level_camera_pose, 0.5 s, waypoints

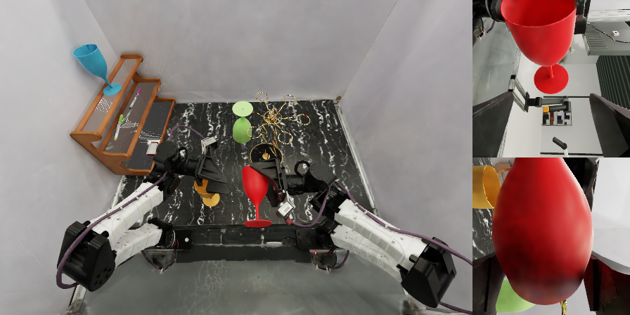R 40 573 279, -100 -1 -2, 1 -100 3, 82. L -49 561 243, 98 2 -18, 1 -100 -2, 88. Camera 851, -2 86 51, 100 3 0
R510643320400499498501400503082 L488640311598502482501400498088

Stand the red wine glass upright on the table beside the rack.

R508640320400500498500400499062 L490641313599501488501400500088
